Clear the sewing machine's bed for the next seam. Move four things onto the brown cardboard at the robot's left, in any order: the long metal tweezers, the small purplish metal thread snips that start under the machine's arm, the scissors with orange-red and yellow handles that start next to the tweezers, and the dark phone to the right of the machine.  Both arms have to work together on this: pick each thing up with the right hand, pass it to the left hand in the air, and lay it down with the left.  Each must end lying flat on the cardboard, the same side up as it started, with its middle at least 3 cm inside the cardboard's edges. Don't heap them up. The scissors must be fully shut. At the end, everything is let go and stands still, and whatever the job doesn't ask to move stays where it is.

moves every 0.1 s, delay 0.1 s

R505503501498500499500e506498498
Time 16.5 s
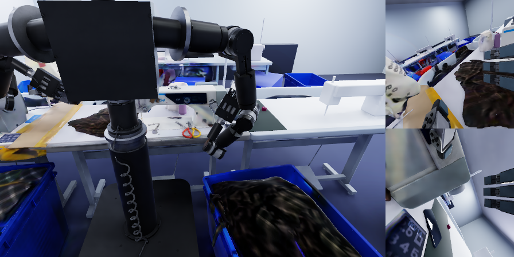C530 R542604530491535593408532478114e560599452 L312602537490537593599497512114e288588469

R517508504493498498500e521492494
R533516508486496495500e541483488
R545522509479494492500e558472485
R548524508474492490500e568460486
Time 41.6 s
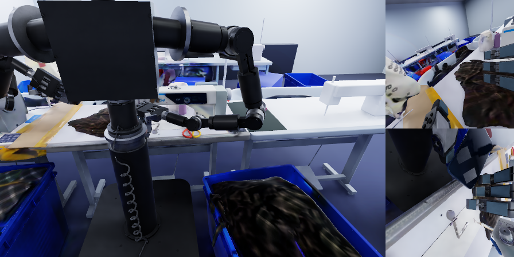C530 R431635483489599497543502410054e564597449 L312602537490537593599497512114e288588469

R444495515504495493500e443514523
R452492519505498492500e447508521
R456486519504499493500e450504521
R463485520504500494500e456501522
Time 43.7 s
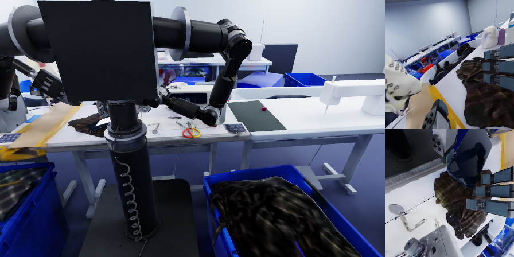C530 R395624500509599509546503411053e522602467 L312604539484537592599501517114e291589470

L501511513500493506500e519506506
L500511514500492507500e523506508
L499510515500491507500e525505509
L498509516500490507500e527505510
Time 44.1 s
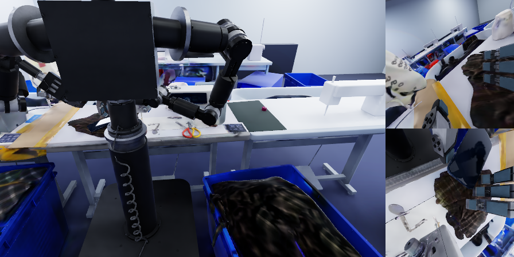C530 R395624500509599509546503411053e522602467 L312610546469534589595511529114e301592474

L498507516500489508500e529503511
L498505515499489508500e531502512
L497504514499488508500e532500513
L497501513499488508500e534499512
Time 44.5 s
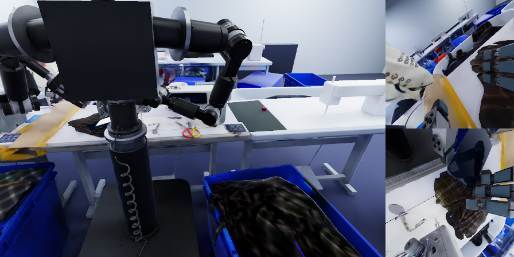C530 R395624500509599509546503411053e522602467 L310612551453530583588521543114e312593478

L497498511499487508500e535497513
L497496508499487507500e535495513
L496495505498487507500e534493512
L496492503498487507500e535491513
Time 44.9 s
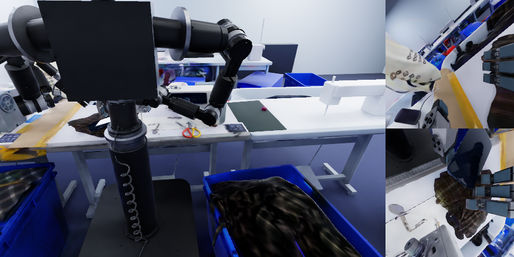C530 R395624500509599509546503411053e522602467 L309611555435525571575532558114e326591483

L496491500498487506500e534489512
L497490497498487505500e533487511
L497489495497488505500e530486510
L498489493497489504500e528485510
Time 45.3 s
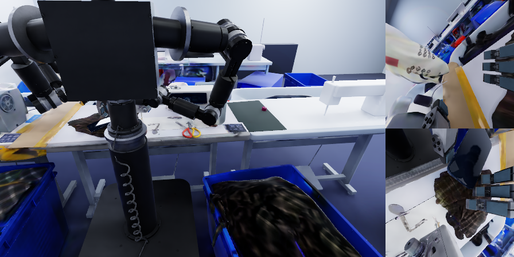C530 R395624500509599509546503411053e522602467 L307607555420521557560540570114e340587488

L498489491497489503500e526486508
L499489489497490503500e525485507
L499490489497492503500e522486506
L500491489497492502500e519487505
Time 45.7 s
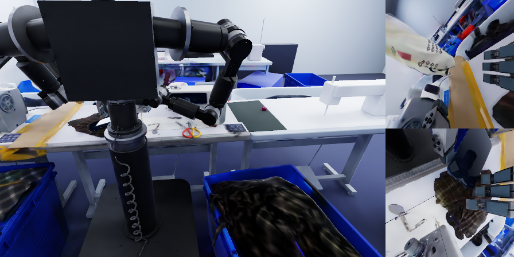C530 R395624500509599509546503411053e522602467 L306602551412518543546546576114e351581491

L501492490497493501500e515489504
L501494492498495501500e512491503
L500495494499497501500e509493502
L500498497e505496501
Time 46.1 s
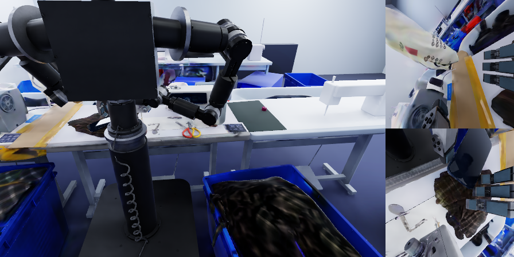C530 R395624500509599509546503411053e522602467 L306599547408518534538549578114e357577493

Le501498501
hold
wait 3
L499500500499500501500e500500500
L496503498498501504500e499503497
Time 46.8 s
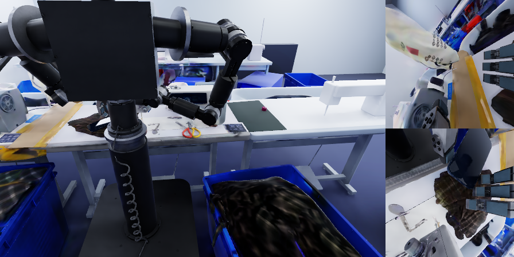C530 R395624500509599509546503411053e522602467 L306599546407517533538550578114e358577492

L492505497497504508500e498508493
L487508494495507512500e497512489
L483509492493508516500e495515485
L480509491491510519500e494518481
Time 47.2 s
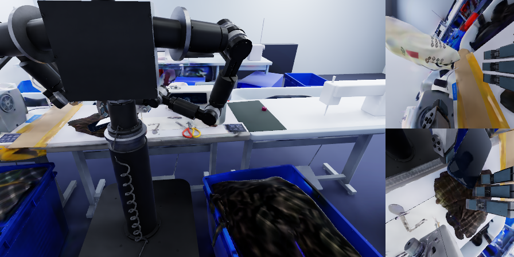C530 R395624500509599509546503411053e522602467 L302601545408507540536559573114e358580489

L479508491489513522500e493519477
L479507491488516525500e491522472
L480505491486519527500e490523467
L483503492484521529500e488522464
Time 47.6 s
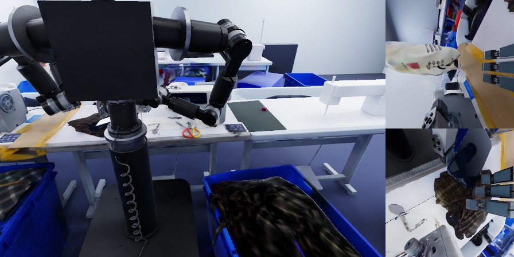C530 R395624500509599509546503411053e522602467 L294604542421485560526580554114e354588478

L487501494483523531500e486522460
L494500495481526532500e484520455
L502500496479528533500e482518453
L510501497477530534500e480515451
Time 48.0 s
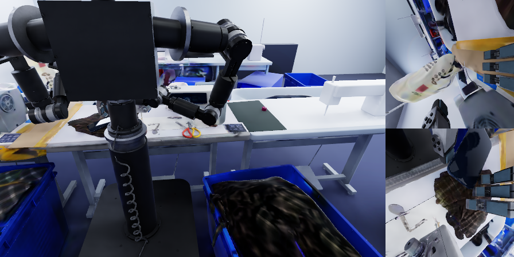C530 R395624500509599509546503411053e522602467 L290604540460477589499597524114e348597461

L519502497476531533500e479511450
L529505494475532534500e477507448
L537507491475533534500e475503448
L545511487475533533500e474499447
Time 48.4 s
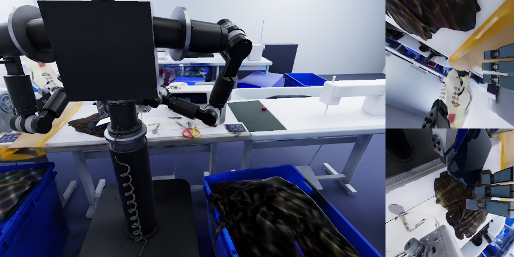C530 R395624500509599509546503411053e522602467 L300606538512507599456590499114e339601439

L549513481476532533500e474495450
L552514474477532533500e473491451
L556516467478532532500e472487453
L557516461480531530500e472484456
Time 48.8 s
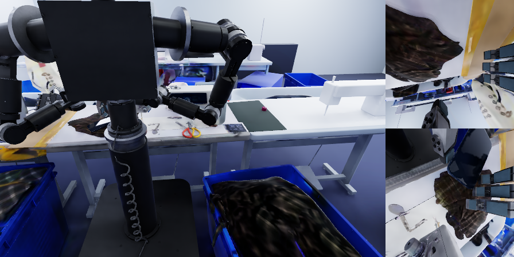C530 R395624500509599509546503411053e522602467 L322612529541554573418558503114e328598418

L556514456482531528500e472481459
L552511452485529526500e473479463
L549508449487527525500e475478467
L544504449489525522500e477478472
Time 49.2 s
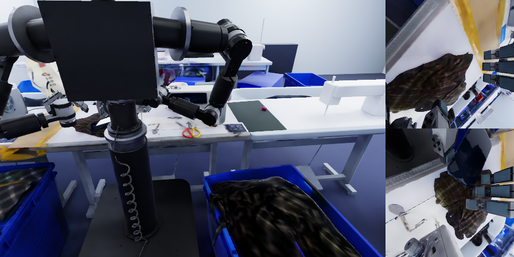C530 R395624500509599509546503411053e522602467 L345618510536586537408525531114e317590402

L540500450492524519500e477478476
L534497454494521517500e480479479
L529495458495518514500e484481483
L523493465497515511500e486484487
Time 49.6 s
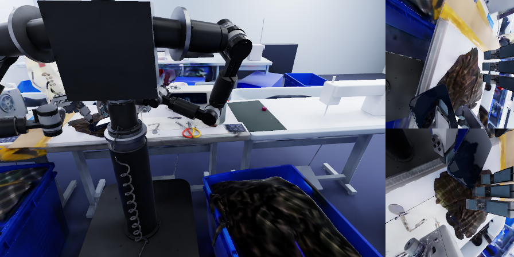C530 R395624500509599509546503411053e522602467 L362618488517597515420504560114e308581391

L519493472498512508500e488487490
L514495479499509506500e492491493
L508497488500505503500e495494496
L503498495e497498499
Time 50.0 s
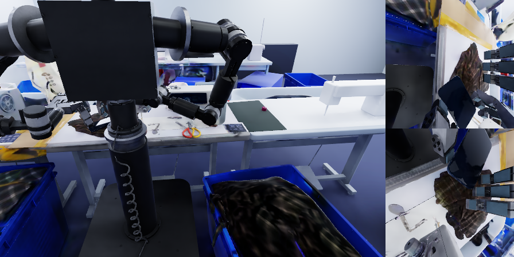C530 R395624500509599509546503411053e522602467 L368616480510599511428499570114e304577388

hold
hold
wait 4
L507512504500501500500e505506505
L518535511501502499500e516518514
